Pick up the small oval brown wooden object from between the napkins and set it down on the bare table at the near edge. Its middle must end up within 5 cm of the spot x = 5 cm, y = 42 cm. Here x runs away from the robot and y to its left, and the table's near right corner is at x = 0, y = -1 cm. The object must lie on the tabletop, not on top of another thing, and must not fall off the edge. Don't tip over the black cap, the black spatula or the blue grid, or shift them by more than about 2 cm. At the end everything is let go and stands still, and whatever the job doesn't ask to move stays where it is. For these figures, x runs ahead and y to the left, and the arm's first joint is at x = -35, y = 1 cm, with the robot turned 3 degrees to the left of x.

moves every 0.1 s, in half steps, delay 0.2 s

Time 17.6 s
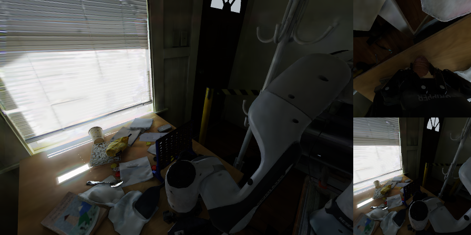C531 R512659314508599513402510480052e595516318

R474520489
R474518489
R472514490
R471512489
R471510489
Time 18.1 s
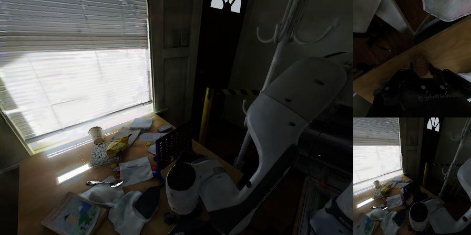C531 R513662314508599512402510481052e594517318

R471508489
R469508490
R471508492
R472506493
R476506495
R483504499
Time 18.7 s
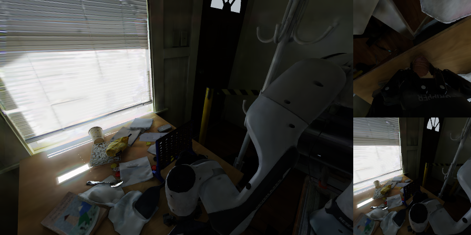C531 R512662313507599512402510481052e593518318

R491504502
R498500504
R504498504
R506498503
R508498503
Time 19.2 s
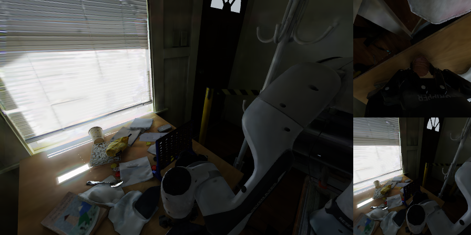C531 R508663312506599512402509481052e592520317

R507498502
R507498502
R507498502
R507498502
R507498502
R507498502
R507498502
R506498500
R506498500
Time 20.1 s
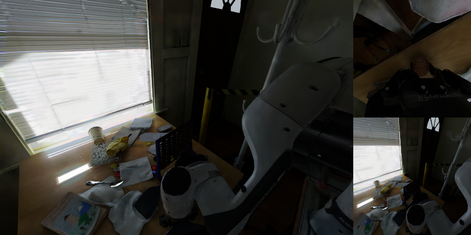C531 R508663312507599513402509481052e592520317

R504498499
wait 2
R500500500
R499500501
R499500501499500501521
R497498500499500501521
R497498500499500501521
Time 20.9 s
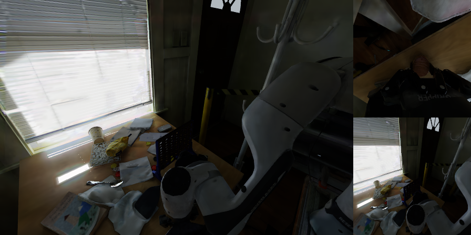C531 R509663313507599513402510481052e592520317

R497496500499500501514
R497486500499500501505
R494474500
R494452500
R493432498
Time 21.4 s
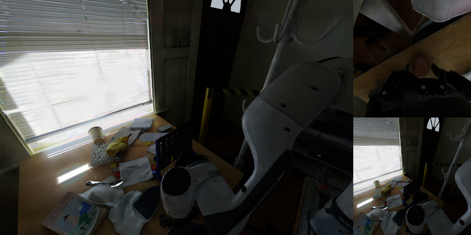C531 R509663313508599513402510481072e592519317

R492410497
R492394494
R493396493
R493404493494498503500
R493428493493498501500
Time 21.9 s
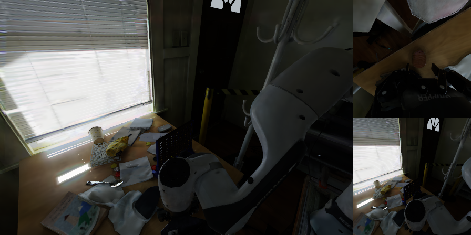C531 R508651314507599515402510482072e596515316

R495448491493498501500
R498472491492498500500
R498486491492496500500
R498492491492496500500
R495494491492496500500
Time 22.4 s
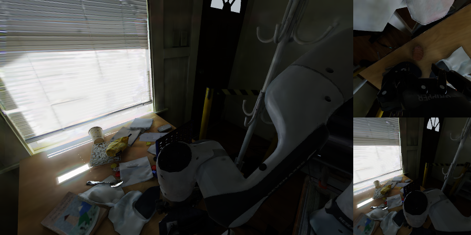C531 R507640314507598516402510483072e602510315

R495494491493498501500
R493494490491498502500
R493494493493498501500
R493494495494498503500
R493496498
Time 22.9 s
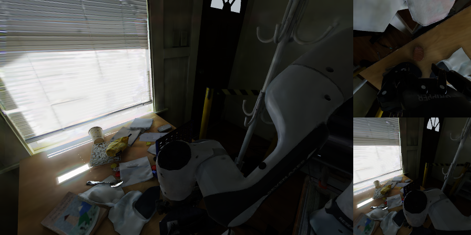C531 R507640313508599515402510482072e602510315

R493498498
R494500497
R494502497
R497502497
hold
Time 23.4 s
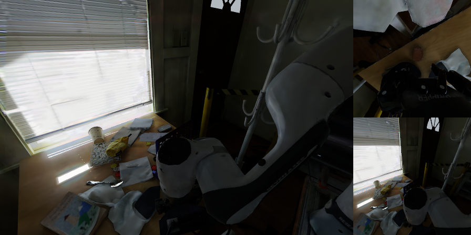C531 R507639313507599513402509481072e602509315

hold
hold
hold
hold
hold
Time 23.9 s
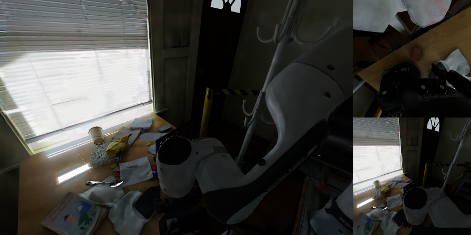C531 R506639313506599513402509481072e602509315

hold
hold
hold
hold
hold
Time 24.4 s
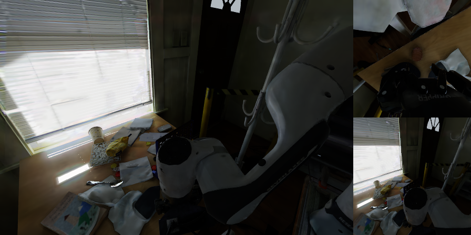C531 R506639313506599513402509481072e602509315

hold
hold
hold
hold
hold
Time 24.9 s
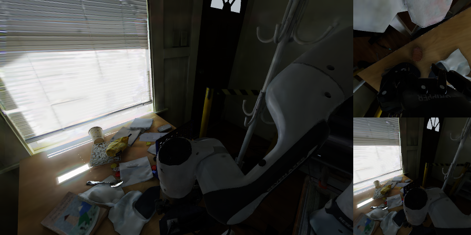C531 R507639313506599513402509480072e602509315

done
